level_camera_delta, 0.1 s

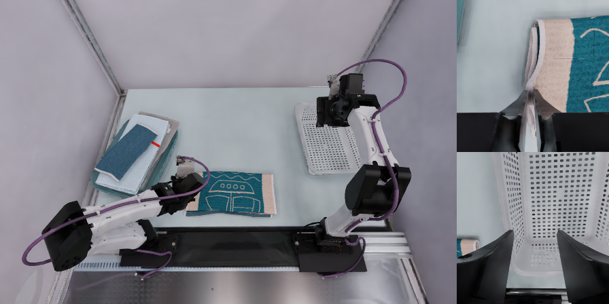R 345 736 557, 0 83 55, 100 -1 1, 56. L -178 886 362, -6 73 68, 99 10 -2, 8. Camera 943, -1 86 51, 100 2 0

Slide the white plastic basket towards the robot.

L499495505503499500492
